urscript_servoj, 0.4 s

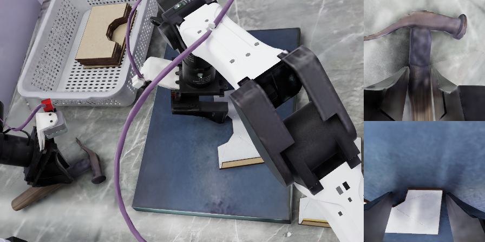R joints 38 138 123 -68 -16 -60, 366 8 41, -8 29 -95, 98 17 -3, 72. L joints 23 89 45 -50 36 75, 220 321 22, 17 -57 -81, -80 -56 22, 30. Camera -19 -189 717, 43 33 -84, 13 -95 -30
servoj([0.6670, 2.4137, 2.1411, -1.1848, -0.2733, -1.0490]) # right
rq_move(41) # right
servoj([0.3939, 1.5605, 0.7773, -0.8693, 0.6254, 1.3107]) # left
rq_move(166) # left

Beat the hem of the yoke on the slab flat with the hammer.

servoj([0.6648, 2.4068, 2.1239, -1.1548, -0.2673, -1.0459]) # right
rq_move(40) # right
servoj([0.3581, 1.3179, 0.8004, -0.9739, 0.6262, 1.3156]) # left
rq_move(255) # left
